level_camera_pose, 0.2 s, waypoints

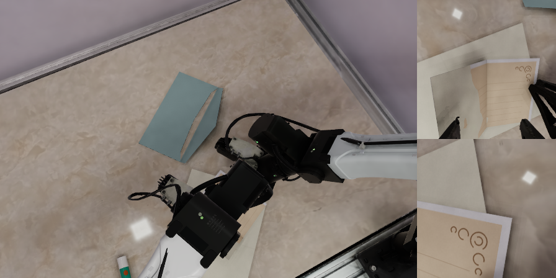R 77 749 189, -57 82 -8, 42 37 83, 15. L 11 672 108, -1 97 25, 58 -20 79, 55. Camera 766, 1 93 36, 100 -1 0
R519687297443582492542537583015 L503668277499597525558480579055

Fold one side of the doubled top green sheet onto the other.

R521689295444582486541542581014 L504664279500596528556476579055
